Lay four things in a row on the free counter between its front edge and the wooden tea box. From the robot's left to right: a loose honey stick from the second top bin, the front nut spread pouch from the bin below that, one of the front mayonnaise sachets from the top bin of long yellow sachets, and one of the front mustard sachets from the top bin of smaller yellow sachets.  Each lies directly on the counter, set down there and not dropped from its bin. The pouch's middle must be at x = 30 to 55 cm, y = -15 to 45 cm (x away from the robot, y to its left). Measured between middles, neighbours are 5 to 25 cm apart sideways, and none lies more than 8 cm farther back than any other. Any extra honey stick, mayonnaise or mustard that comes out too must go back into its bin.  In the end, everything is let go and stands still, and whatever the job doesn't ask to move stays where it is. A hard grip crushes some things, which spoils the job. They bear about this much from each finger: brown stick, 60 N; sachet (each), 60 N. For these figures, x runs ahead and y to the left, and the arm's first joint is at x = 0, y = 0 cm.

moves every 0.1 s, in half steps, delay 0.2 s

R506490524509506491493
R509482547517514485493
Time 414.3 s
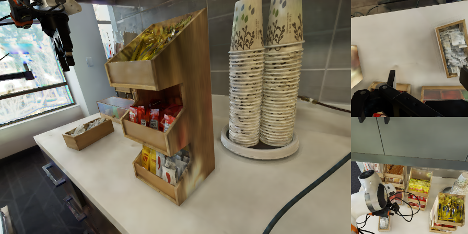C522 R411509399508598480432521570089e365440300

R518466587532526472484
R526450617543534461489
R533440636551540452479
R536436644553542450488
R540436648555544450477
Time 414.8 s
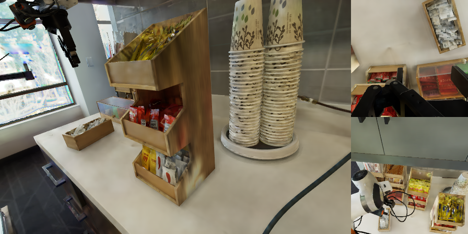C522 R413505412520598495444516581069e364440301

R542438651555546452487
R545438655557546454476
R545438659557544456487
R547440663559544456476
R549442665559542458486
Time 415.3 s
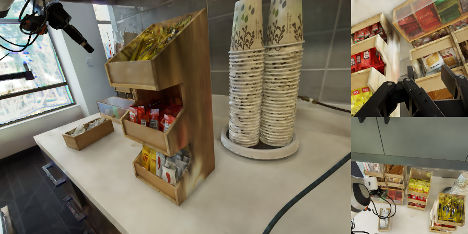C522 R418493438554582517471499596039e366440308

R566472648550534469483
R583498627539528479492
R586522590523520490495
R578534563512514497500
R551522537506508500500
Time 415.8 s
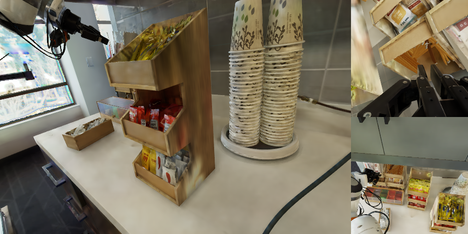C522 R428487463577558526488473596015e379443324

R527504518
R511490507
R504484502
R502486500
R504492498
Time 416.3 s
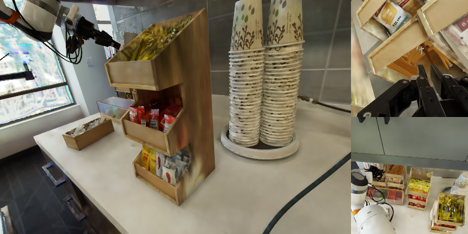C522 R436492469578557526491470595015e386447332

R504498498
R506500500
R504502500
hold
hold
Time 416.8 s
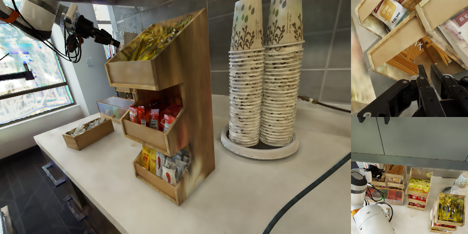C522 R436490469579556525492469595015e386447332

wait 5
R518512505
R537524510
R551536515500498500500
R555540520
R544534521502494502500
R535528520502494504500
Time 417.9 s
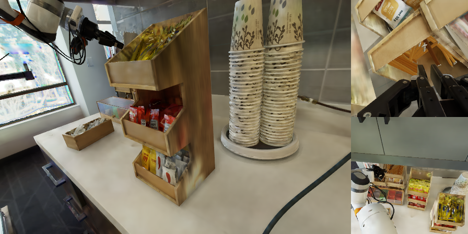C522 R441493469580556523493471595015e388448334

R529520518502494504500
R525514514502494502500
R523510514502494502500
R521510513502494502500
R519510513502494502500
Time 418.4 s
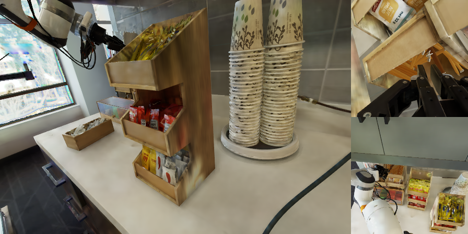C522 R447499471579556523492471595015e391450336

R515508511502494502500
R515508511502494502500
R517508511502494502500
R515506509
R513504509
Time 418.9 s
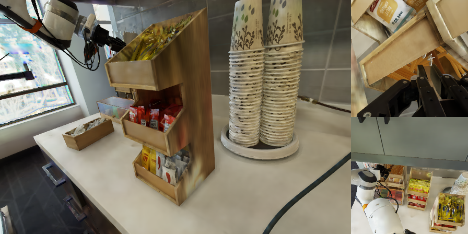C522 R450500472579556524492471595015e392451337

R509502507
R506500506
R504500506
R504500506
R504500504
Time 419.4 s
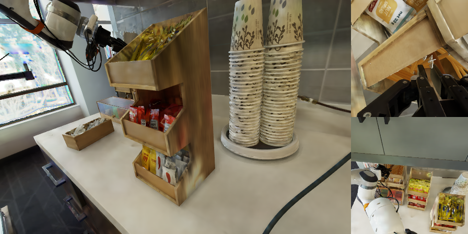C522 R451501473579556524492471595015e393451338

hold
hold
R496502498
R496502496
R496502496
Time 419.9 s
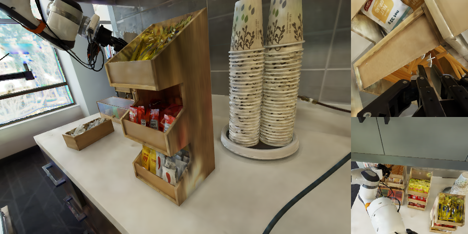C522 R452501474578556526490469595015e394451337

R498502496
R498500496
R498500496
hold
hold
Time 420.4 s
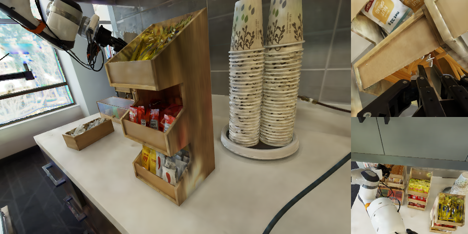C522 R451501474578557526490470595015e394451337

R500498496
R500498496
R500498496
R500498496
R500498498
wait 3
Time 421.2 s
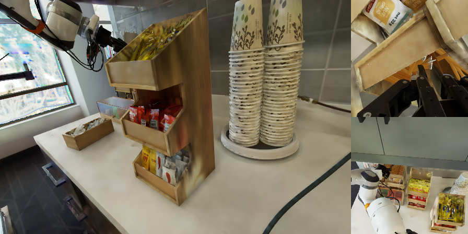C522 R451501474578557526490470595015e393451337

hold
hold
hold
R502500500502502500485
R502500500502502500485
R500500500502502500489
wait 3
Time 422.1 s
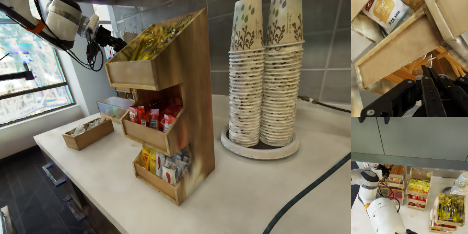C522 R451501474578556526490470595005e393451337

hold
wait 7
R490492499498500504496
R480484495497500508496
R453472491497500510496
R429462489497500510496
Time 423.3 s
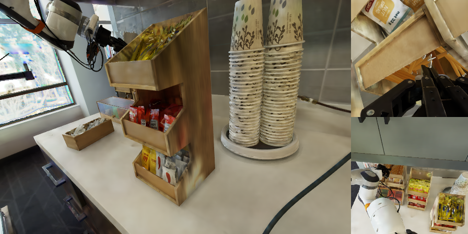C522 R451501474578556526490469595005e393451337

R415456486496500506496
R417456486
R429462485
R445472484
R463482484
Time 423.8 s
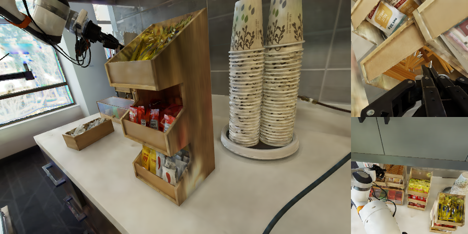C522 R440495473577558526491468594005e389449335

R469486486
R473488488
R473490488
R471488488
R471488488
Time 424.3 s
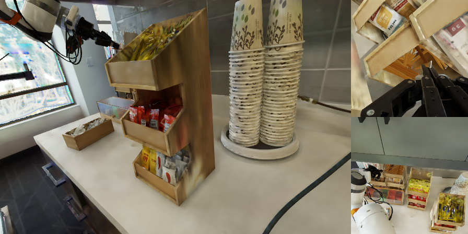C522 R433492472577558526491468594005e386448334

R473488488
R473488488
R479492489
R483494491
R489496491
